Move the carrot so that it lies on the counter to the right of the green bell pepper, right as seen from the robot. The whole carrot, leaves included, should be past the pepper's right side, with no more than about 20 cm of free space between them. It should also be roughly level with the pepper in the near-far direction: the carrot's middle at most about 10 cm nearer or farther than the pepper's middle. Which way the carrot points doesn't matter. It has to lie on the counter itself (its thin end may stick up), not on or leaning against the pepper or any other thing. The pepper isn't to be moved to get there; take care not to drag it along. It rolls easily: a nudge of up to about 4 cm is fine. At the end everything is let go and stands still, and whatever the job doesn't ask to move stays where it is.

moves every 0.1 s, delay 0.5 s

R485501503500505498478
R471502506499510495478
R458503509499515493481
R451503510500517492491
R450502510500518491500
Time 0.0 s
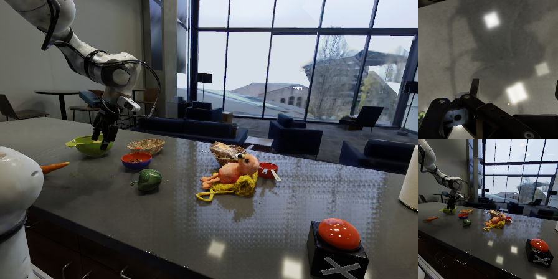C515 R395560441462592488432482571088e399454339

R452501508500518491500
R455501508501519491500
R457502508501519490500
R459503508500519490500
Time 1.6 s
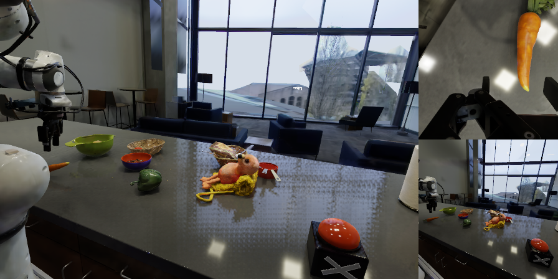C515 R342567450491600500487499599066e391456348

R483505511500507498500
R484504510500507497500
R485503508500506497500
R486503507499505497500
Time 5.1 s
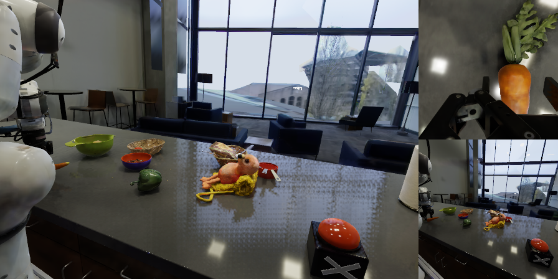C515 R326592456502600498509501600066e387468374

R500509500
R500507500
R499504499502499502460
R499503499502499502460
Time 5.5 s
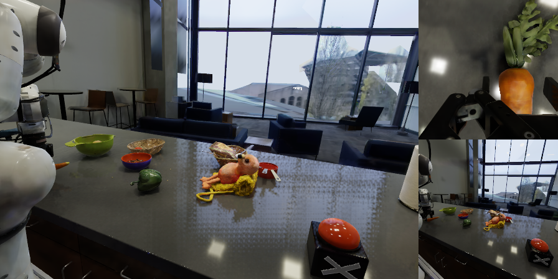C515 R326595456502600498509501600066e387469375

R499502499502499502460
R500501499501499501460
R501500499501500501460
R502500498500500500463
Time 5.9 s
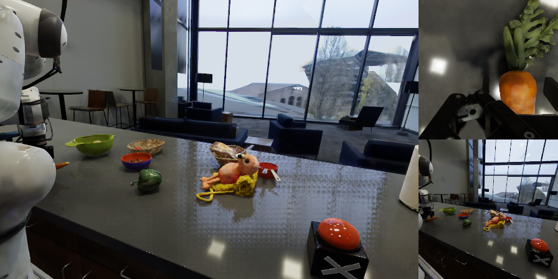C515 R326597456502600498509502600063e387470376

R502500498500500500464
R503500498500500500464
R503500498500500500464
R503500498
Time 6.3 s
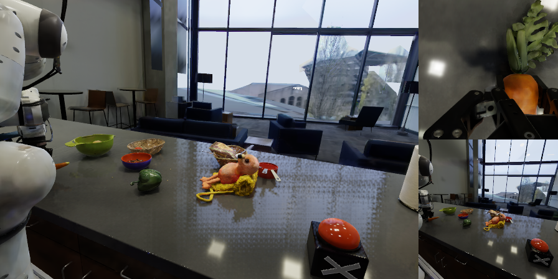C515 R326597457500600500509500600036e387470376

R502500498
R502500498
hold
hold
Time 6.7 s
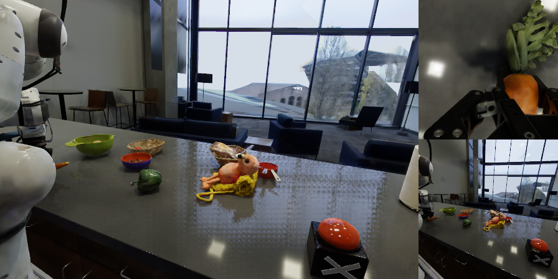C515 R326597457500600500509500600036e387470376

hold
hold
hold
R500482500
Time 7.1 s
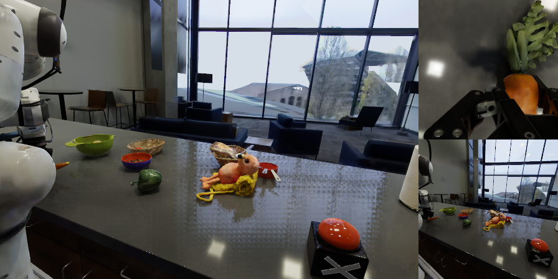C515 R326597456500600500509500600036e387469375

R500464500
R500442500
R499425499
R509421495
R520425491
R533446487499498500490
R540467484499497500490
R543483481499497500490
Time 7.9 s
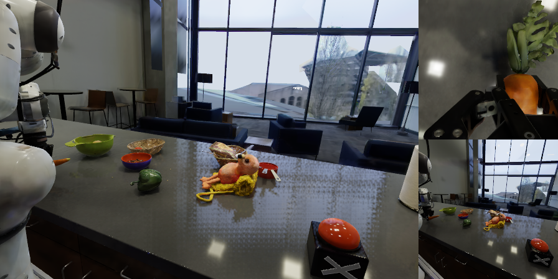C515 R327588457500600501510499600036e388466370

R544491479498493500490
R544493480499489501490
R543492482500486501490
R543491484501485501490
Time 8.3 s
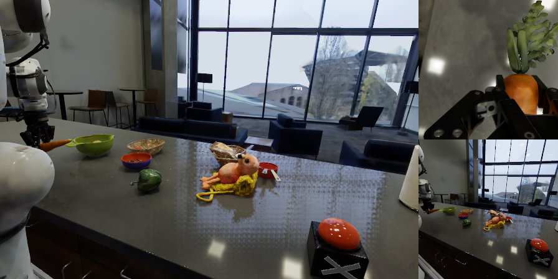C515 R336570455500600501509499600036e390460358

R542491485502485501490
R541491485502484502490
R540492486502484502490
R541492486502484502490
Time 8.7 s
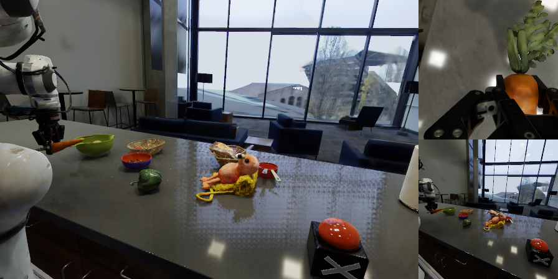C515 R350570450501600499500501600036e391457349

R540492487502484501490
R540492487502484501490
R540492488502484501490
R540492489502484502490
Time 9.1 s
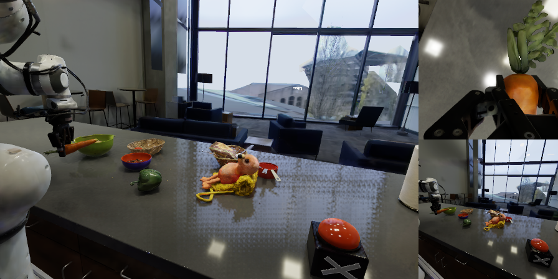C515 R367570445501600498483502599036e393455340

R540492489502484502490
R540493489502484502490
R540493490502484501490
R540493490502484501490
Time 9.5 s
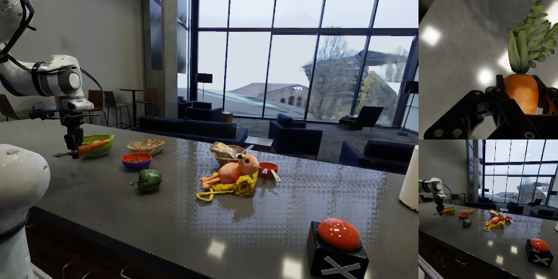C515 R381570440501600498468502595036e393454333

R540493491502484501490
R541492491502484501490
R543492491502483500490
R544492491502483500490
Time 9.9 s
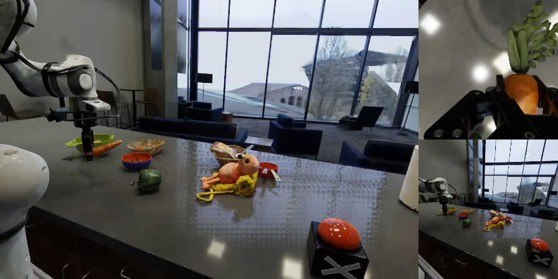C515 R393570436501600498456502590036e394454328

R545493492502483499490
R546493492502483498490
R547493492502483498490
R547493492501483498490
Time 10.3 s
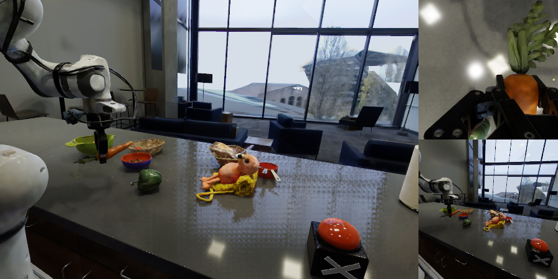C515 R406570432499600498443501582036e395454324

R548493492501483498490
R549493492501483497490
R549493492501483497490
R549493492501483498490
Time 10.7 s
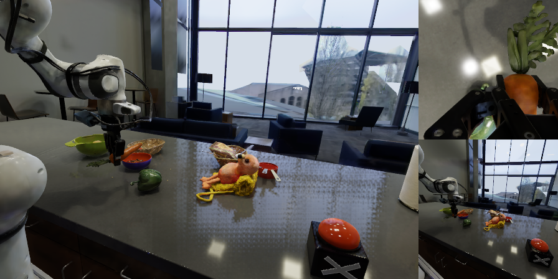C515 R420570427498600499431499572036e397454322

R550493492501483498490
R550493493501483498490
R552493494501483497490
R553492496501483497490
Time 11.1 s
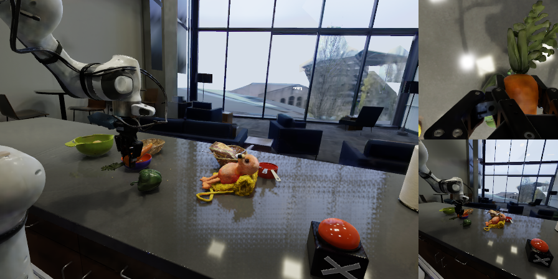C515 R435570422498600499419499559036e399454321

R554493497500483497490
R554500498499488497490
R555507499499492497490
R554513500498495497490
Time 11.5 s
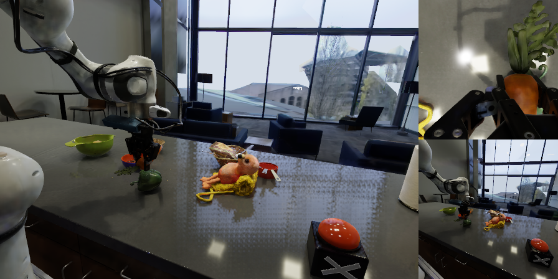C515 R446570418497600500412497547036e400454320

R547524502498496497490
R540532504498497497490
R533538505498498497490
R524540507498498497490
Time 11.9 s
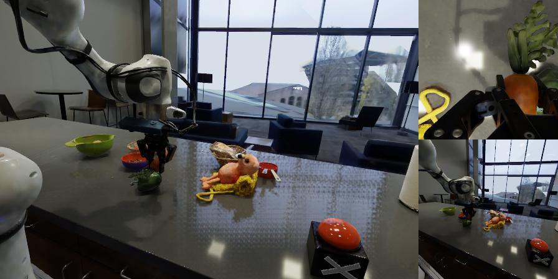C515 R459570413497600502407497536036e403454321

R517537509
R512532510
R510521510
R509516510
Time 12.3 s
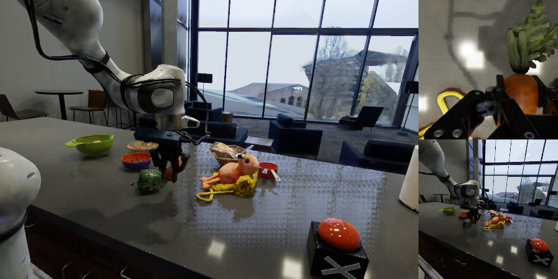C515 R469579411498600501406498534036e406454328

R508513510
R507512510
R507512510
R507511510
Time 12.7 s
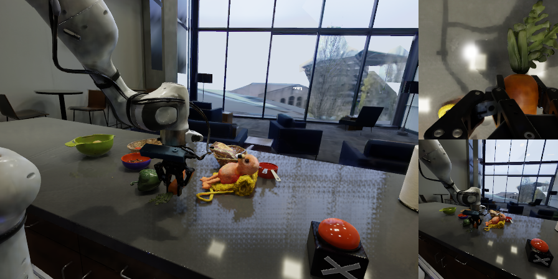C515 R471589410499600499406500534036e410454337

R506510510
R506510511
R506510511
R506507511
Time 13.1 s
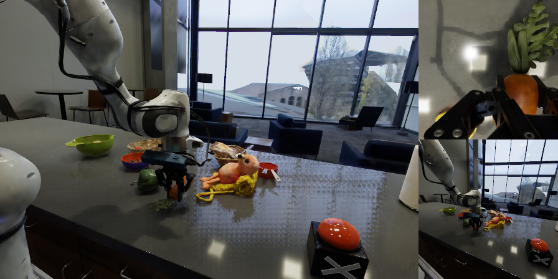C515 R472593410499600499406500534036e411455341

R505504511
R505501511
R505501511
R505501511
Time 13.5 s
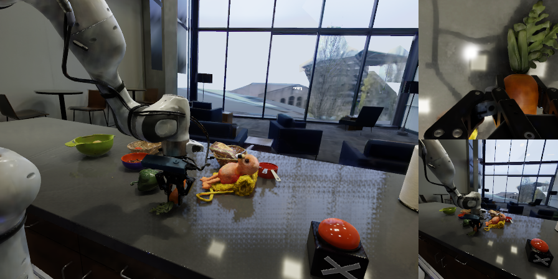C515 R472596410499600499406500534036e412456343

R505501511
R504501510
R503501509
R502501507
R501501504
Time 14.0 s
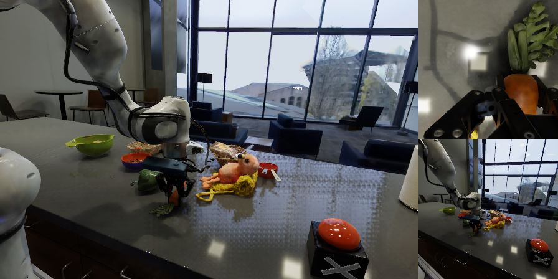C515 R472597410500600499406500534036e413456344

hold
hold
R499501498
R499501498
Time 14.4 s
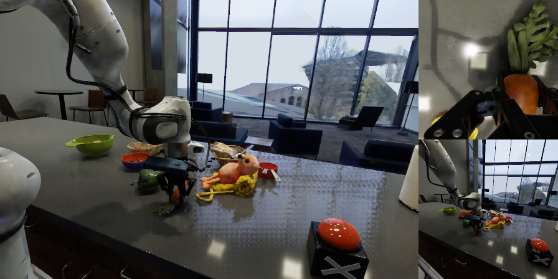C515 R473597412500600500406500533036e413456345

R499501498500500501530
R499501498500500501530
R499501498500500501530
R500500499500500500523
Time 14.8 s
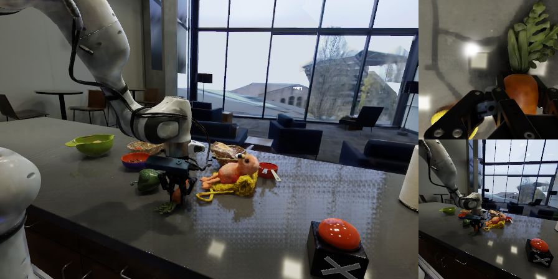C515 R474597413500600500405500533036e413456346

R500497500500500500514
R501495501501500500505
R501495501
R501495501
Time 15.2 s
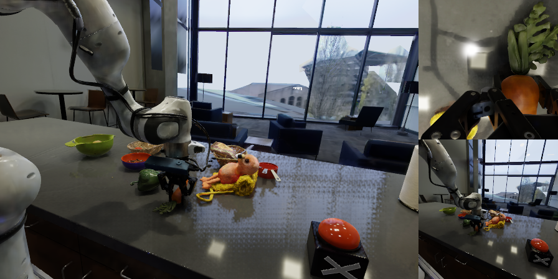C515 R473598413500600499405500533056e413457347

R500496500
R500496500
R499497499
R499498499
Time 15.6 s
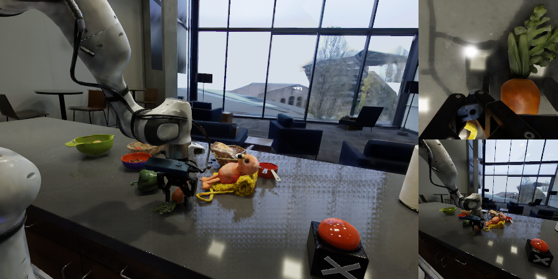C515 R473598413500600499405500533066e414457347

R499499498
R499486497
R499472497
R499451497
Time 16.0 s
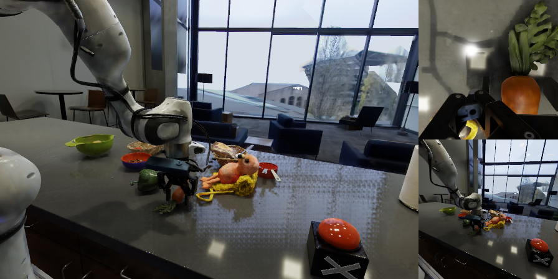C515 R474598413500600500405500533066e414457347

R500435497
R502428496
R503427494498502498500
R504450493498502497500
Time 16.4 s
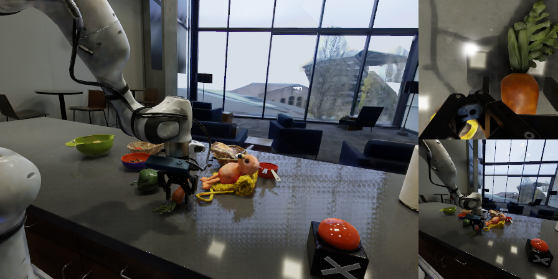C515 R473596414499600501405499533066e412456343

R504473493497502497500
R504492494497502497500
R505502495496502497500
R505504495496503497500
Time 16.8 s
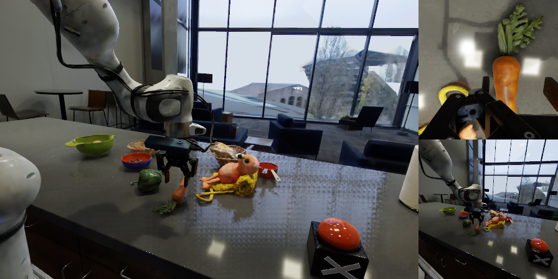C515 R472574414497600502405496531066e408454332

R505504495496503497500
R504504496496502498500
R503504498497501499500
R502503500
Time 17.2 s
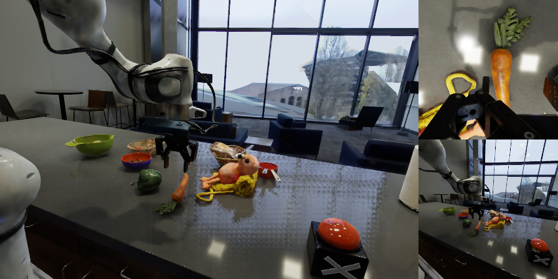C515 R472568414497600503405497531066e406454326

R502502501
R502500501
R502498502
R502498502
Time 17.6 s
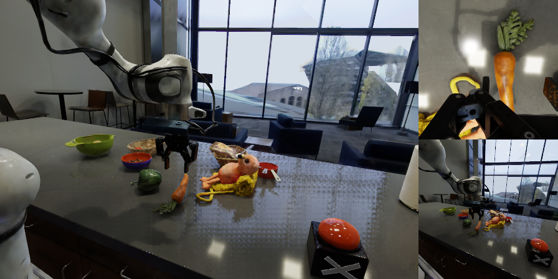C515 R473569413499600501405499533066e406454327

R502498502
hold
hold
hold
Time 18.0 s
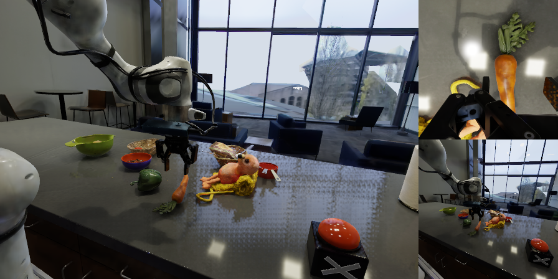C515 R473570412499600500406500533066e406454328

hold
hold
hold
hold
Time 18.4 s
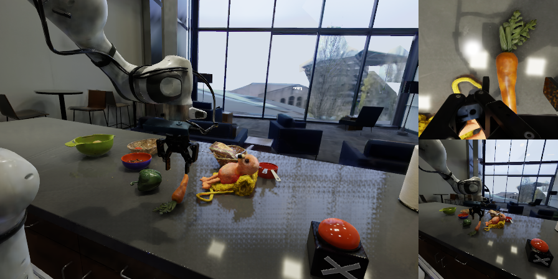C515 R474569413500600500406500533066e406454328

hold
hold
hold
hold
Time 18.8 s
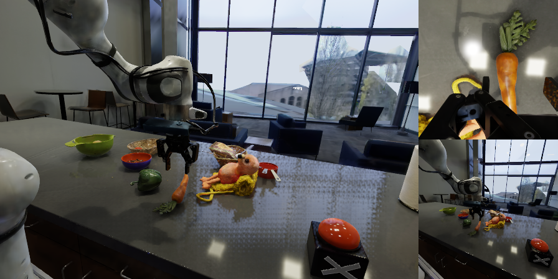C515 R473569413500600499406500533066e406454328

hold
hold
hold
hold
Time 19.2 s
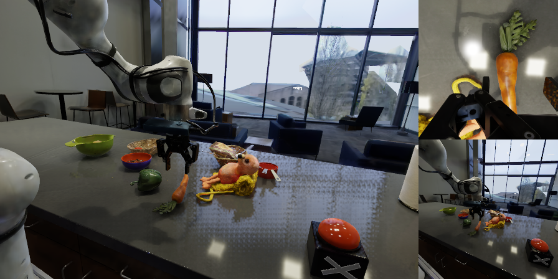C515 R473569413500600499406500533066e406454328

hold
hold
hold
hold
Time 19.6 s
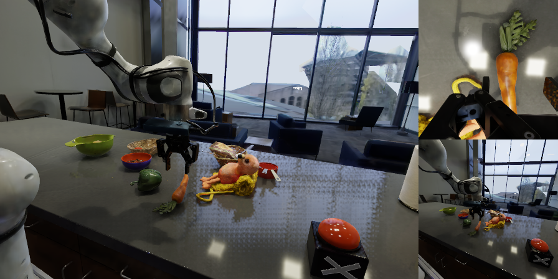C515 R473569413500600499406500533066e406454328

done
